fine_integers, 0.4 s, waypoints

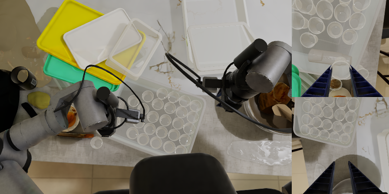R 327 -232 170, -6 27 -96, 98 -18 -11, 33. L 292 121 103, -3 -17 -98, -99 16 0, 40. Camera 140 23 1068, 23 -2 -97, -8 -100 0
32663,-23238,16965,-22306,-18332,-1843,3293,29205,12115,10340,19449,-22849,1709,4049

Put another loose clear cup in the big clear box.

32658,-23224,16925,-22285,-18342,-1862,3234,29468,9085,8340,19342,-22986,1669,3838
